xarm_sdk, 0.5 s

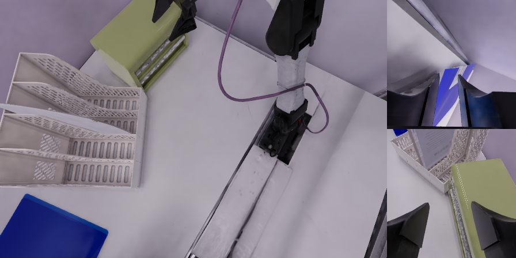R 439 -280 263, 31 91 -27, 95 -29 11, 68. L 236 518 23, 51 68 -53, 30 43 85, 30. Camera 150 21 736, 14 -21 -97, -85 -53 -1
right.set_servo_cartesian([438.7, -280.5, 262.5, 158.6, -73.2, 93.6])
right.set_gripper_position(670)
left.set_servo_cartesian([236.4, 517.8, 23.2, 121.7, 0.9, 143.6])
left.set_gripper_position(293)

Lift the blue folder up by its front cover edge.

right.set_servo_cartesian([438.8, -280.4, 262.5, 158.3, -73.2, 93.9])
left.set_servo_cartesian([254.5, 521.0, 26.4, 122.3, 0.6, 143.5])
left.set_gripper_position(302)
